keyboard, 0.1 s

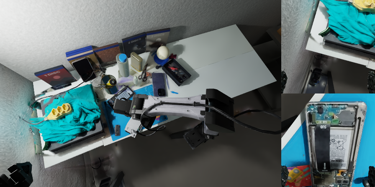R 4 715 117, 3 100 0, -88 2 47, 94. L -370 460 -96, -26 89 38, 81 -1 58, 94. Camera 768, 1 94 33, 100 -1 0

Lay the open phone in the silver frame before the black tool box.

R> f3
